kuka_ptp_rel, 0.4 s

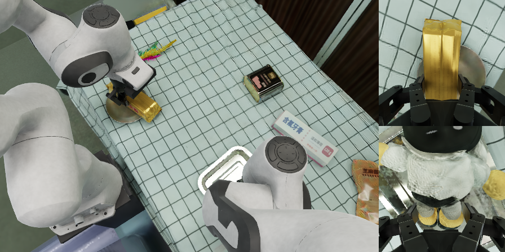R joints 10 16 24 -148 -20 162 120, 345 17 32, 0 0 -100, -93 38 0, 67. L joints -13 -14 70 -174 50 163 31, 212 427 49, 0 0 -100, -94 -35 1, 47. Camera 136 -14 832, 20 31 -93, 84 -54 0

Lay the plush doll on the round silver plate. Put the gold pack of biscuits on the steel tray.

R: PTP_REL {A1 -5.25, A2 -13.63, A3 7.50, A4 -0.73, A5 17.77, A6 -10.72, A7 -14.05}
R: GRIP(26.6)
L: PTP_REL {A1 9.38, A2 -22.65, A3 -12.91, A4 -0.27, A5 -1.18, A6 -22.91, A7 -1.55}
L: GRIP(47.0)
